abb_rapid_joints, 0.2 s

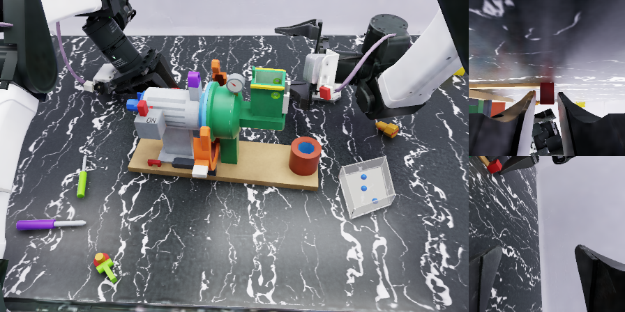R joints 12 136 71 68 -69 -66, 495 -49 106, 14 99 1, 34 -6 94, 90. L joints -3 153 135 -75 26 -88, 490 176 19, -4 -45 -89, 100 -9 0, 27. Camera -104 -8 483, 67 5 -74, 6 -100 -2
T_ROB_R: MoveAbsJ [12.1,136.0,71.5,68.0,-69.5,-65.7], vmax, fine, tool0;
T_ROB_R: g_MoveTo 90.4;
T_ROB_L: MoveAbsJ [-3.0,152.5,135.2,-74.8,26.1,-87.9], vmax, fine, tool0;
T_ROB_L: g_MoveTo 27.4;

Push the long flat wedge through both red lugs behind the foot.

T_ROB_R: g_MoveTo 90.5;
T_ROB_L: MoveAbsJ [-2.9,152.2,135.6,-75.2,25.9,-88.1], vmax, fine, tool0;
T_ROB_L: g_MoveTo 24.1;
